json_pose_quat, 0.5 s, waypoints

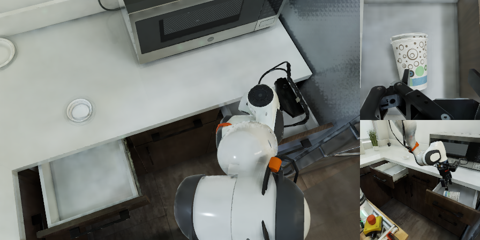R 520 -353 -14, 6 -42 -91, -100 -7 -3, 85. Camera 213 95 982, 37 -10 -92, -26 -96 0
{"arm": {"position": [0.520, -0.353, -0.014], "rotation": [0.135, 0.711, -0.669, 0.170], "gripper": 0.085}}

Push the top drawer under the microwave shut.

{"arm": {"position": [0.450, -0.367, -0.012], "rotation": [0.122, 0.707, -0.671, 0.186], "gripper": 0.028}}
